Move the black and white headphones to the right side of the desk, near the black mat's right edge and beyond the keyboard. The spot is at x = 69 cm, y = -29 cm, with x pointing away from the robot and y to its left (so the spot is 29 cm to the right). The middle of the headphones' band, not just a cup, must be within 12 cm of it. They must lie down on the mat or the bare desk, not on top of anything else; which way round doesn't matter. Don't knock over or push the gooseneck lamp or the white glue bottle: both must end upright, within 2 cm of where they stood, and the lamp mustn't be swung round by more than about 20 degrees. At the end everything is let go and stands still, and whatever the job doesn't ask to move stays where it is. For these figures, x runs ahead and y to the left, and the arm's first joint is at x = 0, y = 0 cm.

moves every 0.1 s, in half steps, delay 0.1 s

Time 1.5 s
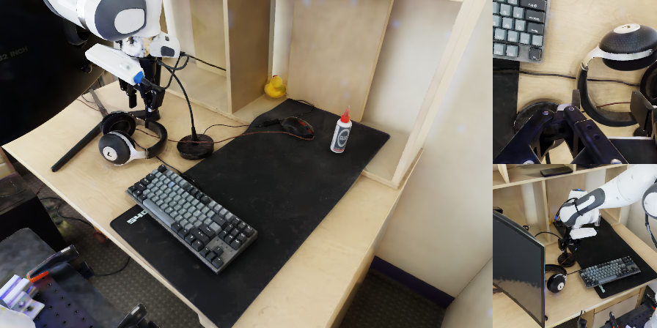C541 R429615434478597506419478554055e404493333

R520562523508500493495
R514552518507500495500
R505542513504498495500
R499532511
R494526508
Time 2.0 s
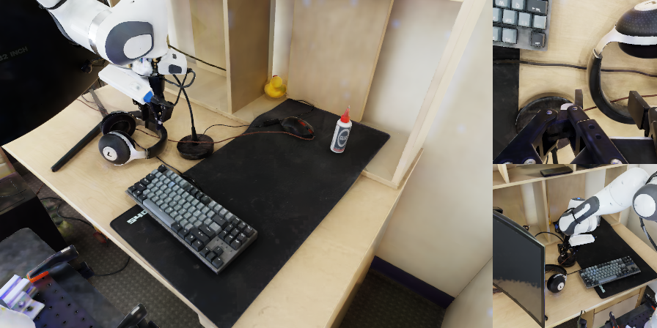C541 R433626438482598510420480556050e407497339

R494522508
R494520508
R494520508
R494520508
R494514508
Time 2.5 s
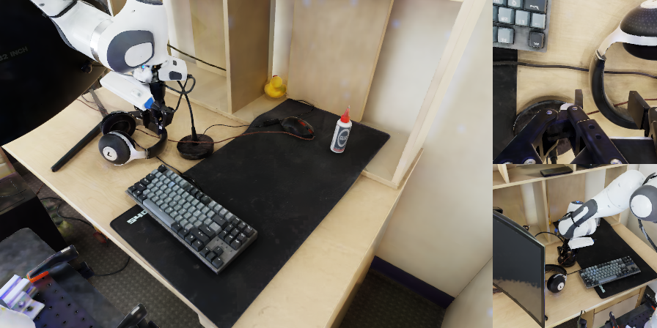C541 R432630438482598510419480556050e408498342

R495508506
R497504507
R497500507
R497500507
R497500507
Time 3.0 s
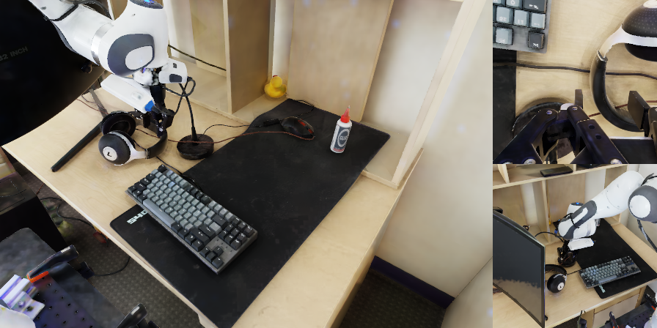C541 R432632439483598510419480556050e408499343

R495500506
R496500505
R496500503
hold
hold
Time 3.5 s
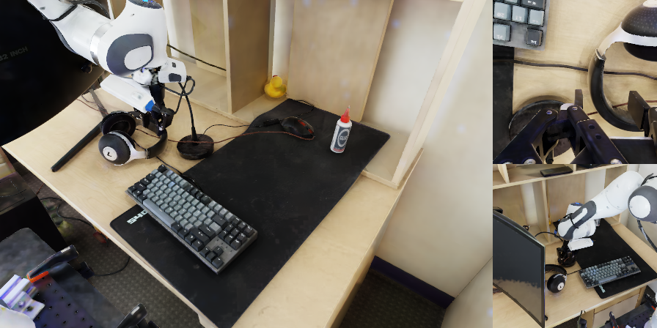C541 R432632439483598510418480554050e408499343

hold
hold
R497526505
R496550509
R492576512
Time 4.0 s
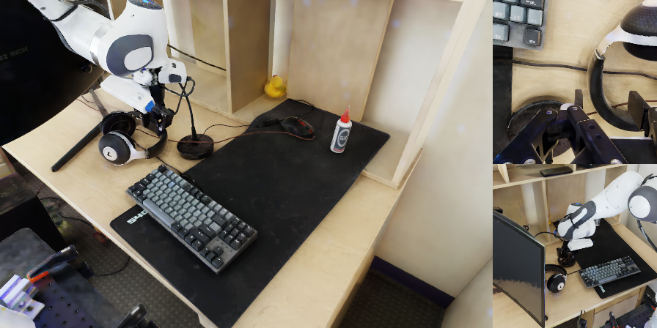C541 R432633440483598511418480554050e408500344

R489586513
R491578514500498500500
R491564514
R493550514
R494538513
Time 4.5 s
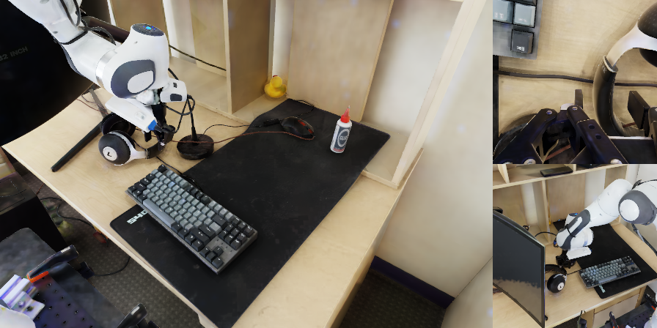C541 R430647441483598510418480554050e411506351

R495530511
R497520507
R496518505
R496516505
R496516505
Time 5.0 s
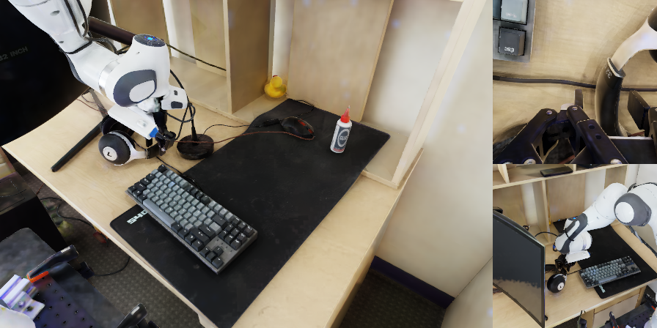C541 R429652442483598511418480554050e412509354

R496518505
R496518505
R496512505
R496506503
R496502503
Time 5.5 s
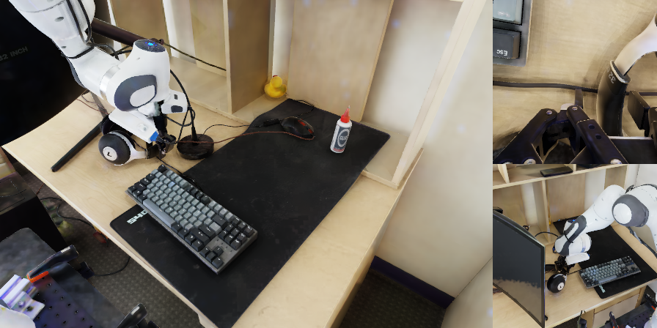C541 R429655442483598511418480554050e413511356

hold
hold
R497498501502500501460
R497498501502500501460
R498500499500500500460
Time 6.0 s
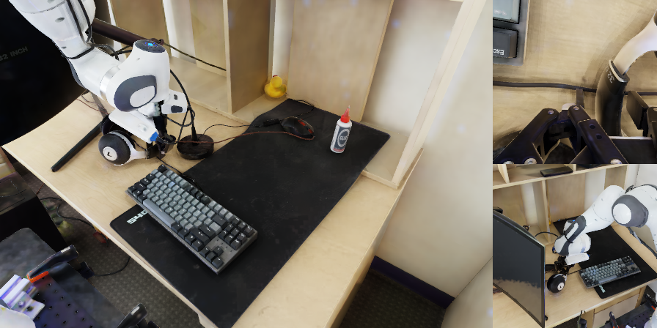C541 R428655443483598511418479554043e413511356

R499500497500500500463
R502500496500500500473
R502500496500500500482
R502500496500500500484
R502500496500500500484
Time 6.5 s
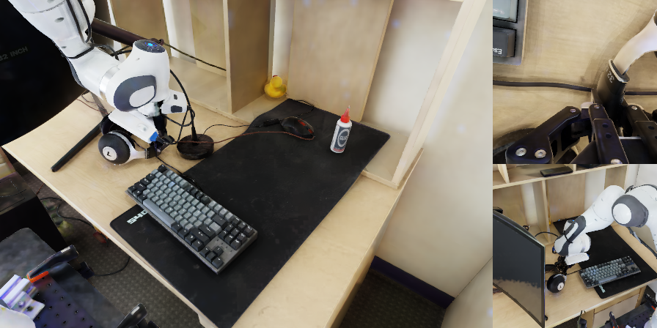C541 R428655443482598511418479553016e412511355

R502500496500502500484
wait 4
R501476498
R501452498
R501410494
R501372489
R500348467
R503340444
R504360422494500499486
